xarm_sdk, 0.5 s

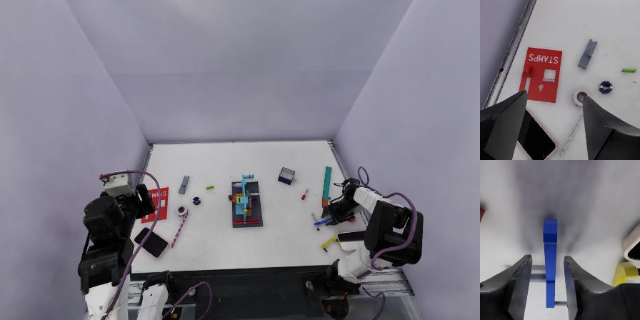R 249 -373 19, 1 0 -100, -96 -30 -1, 34. L 240 359 322, 91 20 -36, 21 -98 -1, 60. Camera -55 41 878, 62 -2 -79, -4 -100 0
right.set_servo_cartesian([248.9, -372.5, 19.3, -179.6, 0.2, -72.8])
right.set_gripper_position(308)
left.set_servo_cartesian([239.6, 358.8, 321.8, -179.1, -68.6, 11.2])
left.set_gripper_position(534)

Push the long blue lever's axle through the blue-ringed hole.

right.set_servo_cartesian([247.2, -371.8, 21.2, -179.9, 0.4, -72.8])
right.set_gripper_position(0)
left.set_servo_cartesian([239.6, 358.8, 322.0, -178.9, -68.5, 11.0])
left.set_gripper_position(537)
